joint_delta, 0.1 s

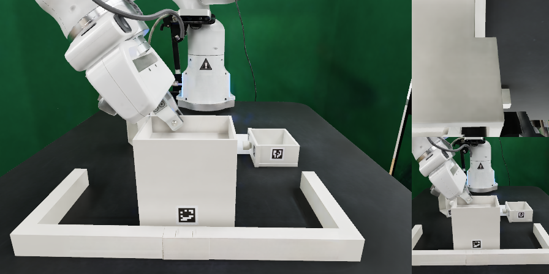R joints -33 29 20 -119 35 132 -86, 550 -56 131, 2 59 -81, -100 3 0, 3. Camera 949 -24 244, -94 2 -33, 2 100 1

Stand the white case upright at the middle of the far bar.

R501501500499499502501497
